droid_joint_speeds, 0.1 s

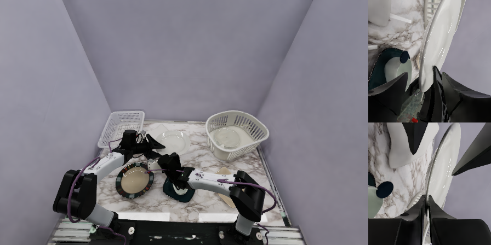R joints 61 100 66 2 36 -66, 327 37 189, 84 31 -44, 44 9 89, 6. L joints -10 87 53 0 42 -66, 352 108 192, 49 -76 -43, 24 -36 90, 64. Camera -127 -23 902, 71 1 -71, 3 -100 2

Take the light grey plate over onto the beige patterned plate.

[0.00, 0.00, 0.00, 0.00, 0.00, 0.00, 1.00, 0.00, 0.00, 0.00, 0.00, 0.00, 0.00, 0.28]
